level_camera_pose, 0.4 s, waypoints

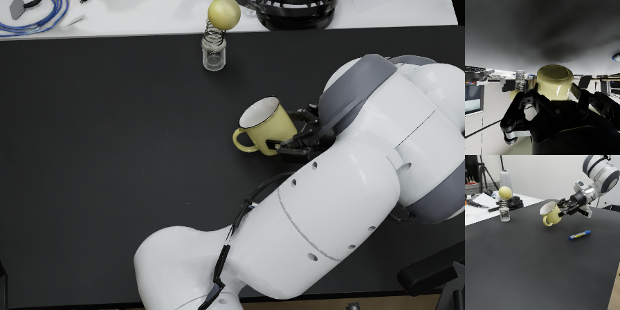R 90 1163 966, -81 40 43, -47 0 -88, 81. Camera 1241, 0 79 61, 100 0 0
R523791491419540543453500412081

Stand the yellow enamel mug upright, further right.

R523794492420541543453500412041
